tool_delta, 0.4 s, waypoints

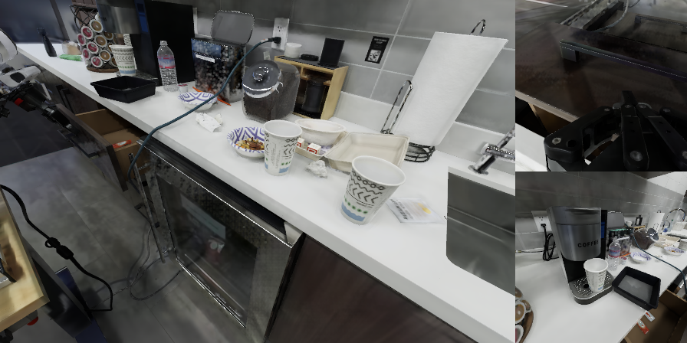R -621 388 688, 57 81 12, -71 42 57, 0. Camera 313, 6 59 80, 100 -9 0

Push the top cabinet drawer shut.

R437513532500479501500
